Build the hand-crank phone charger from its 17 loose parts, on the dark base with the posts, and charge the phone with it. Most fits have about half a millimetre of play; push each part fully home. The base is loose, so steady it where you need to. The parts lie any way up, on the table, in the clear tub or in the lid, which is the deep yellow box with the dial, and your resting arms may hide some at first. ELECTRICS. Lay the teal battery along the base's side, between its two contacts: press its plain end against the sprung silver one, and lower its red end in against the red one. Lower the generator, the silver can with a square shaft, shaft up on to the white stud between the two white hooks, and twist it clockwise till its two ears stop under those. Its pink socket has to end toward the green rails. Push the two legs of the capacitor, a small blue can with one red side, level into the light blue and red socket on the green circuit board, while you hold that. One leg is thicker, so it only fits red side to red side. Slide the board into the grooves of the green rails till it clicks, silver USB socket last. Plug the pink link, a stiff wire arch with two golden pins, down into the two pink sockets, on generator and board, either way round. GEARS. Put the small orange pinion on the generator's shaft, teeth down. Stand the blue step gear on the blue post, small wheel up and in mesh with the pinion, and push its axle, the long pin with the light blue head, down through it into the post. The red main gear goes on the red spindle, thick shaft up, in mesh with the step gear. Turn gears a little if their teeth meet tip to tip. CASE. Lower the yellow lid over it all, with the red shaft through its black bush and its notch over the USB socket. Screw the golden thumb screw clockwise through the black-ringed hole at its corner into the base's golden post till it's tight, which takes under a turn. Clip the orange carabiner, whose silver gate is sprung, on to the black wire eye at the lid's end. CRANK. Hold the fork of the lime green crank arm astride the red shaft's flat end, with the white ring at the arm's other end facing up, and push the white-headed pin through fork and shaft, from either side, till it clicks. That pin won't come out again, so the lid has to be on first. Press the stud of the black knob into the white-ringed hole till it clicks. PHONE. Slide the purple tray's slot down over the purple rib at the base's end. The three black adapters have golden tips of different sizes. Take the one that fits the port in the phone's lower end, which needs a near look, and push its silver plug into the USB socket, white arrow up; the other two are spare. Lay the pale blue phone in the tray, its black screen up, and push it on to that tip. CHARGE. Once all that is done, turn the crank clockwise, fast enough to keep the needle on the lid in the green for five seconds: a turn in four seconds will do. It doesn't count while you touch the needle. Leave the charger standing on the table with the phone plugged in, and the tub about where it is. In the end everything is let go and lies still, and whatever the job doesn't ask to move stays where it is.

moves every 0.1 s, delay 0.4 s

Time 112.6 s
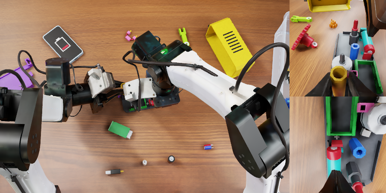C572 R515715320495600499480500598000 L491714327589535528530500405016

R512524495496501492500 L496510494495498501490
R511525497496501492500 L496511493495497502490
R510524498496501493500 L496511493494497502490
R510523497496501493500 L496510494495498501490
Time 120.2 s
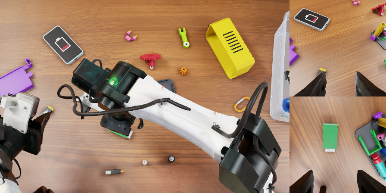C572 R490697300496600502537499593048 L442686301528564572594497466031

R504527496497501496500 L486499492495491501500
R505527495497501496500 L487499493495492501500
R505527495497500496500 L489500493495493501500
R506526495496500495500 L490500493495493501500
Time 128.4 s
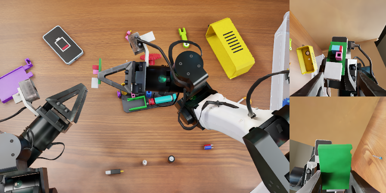C572 R478664315400494504495595531029 L472662308565494576513403481035

R498494508493506507490
R499496508494505506490
R500498507495504503490
R500500507497504501490
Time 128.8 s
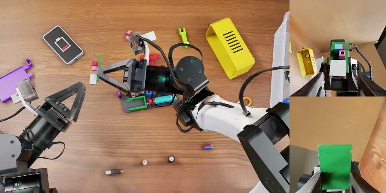C572 R478661316401487508489596525029 L471662309563493578514403481035

R500500505498503501490
R500500504
R500500504
R500500504
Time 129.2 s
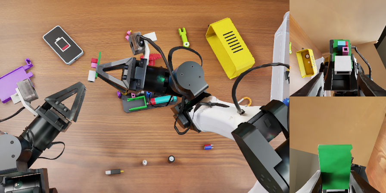C572 R477660317402482511485597521029 L471662309563493578514403480035

R500500503
R500500502
hold
hold
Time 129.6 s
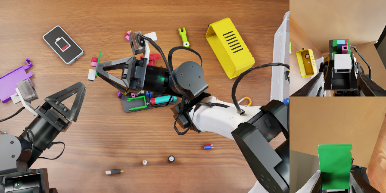C572 R477660317402482512484597520029 L471662309563493578514403480035

hold
hold
L503501500501498497500
L505502501503495494500
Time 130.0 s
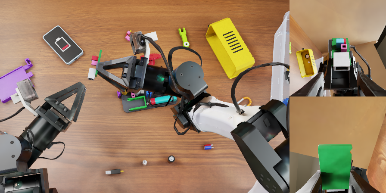C572 R477660318403482514485597520029 L471662309563493578514403480035

L505506502502492492500
L501518505497488490500
L498519506497486489500
L494517506497487491500
L491518507495489494500
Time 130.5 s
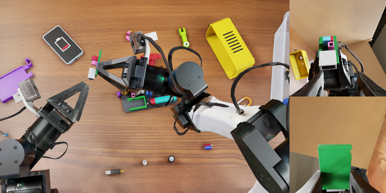C572 R477660318403481514484597520029 L474658308563486576511404473035

L490517506495492497500
L493515504497495499500
L496515502497497499500
L497516502496497500500
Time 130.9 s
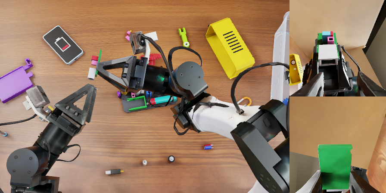C572 R477660318403481514484597520029 L476659308556479580504404472035

L498514502496498500500
L499508501
L500506500
L501504500
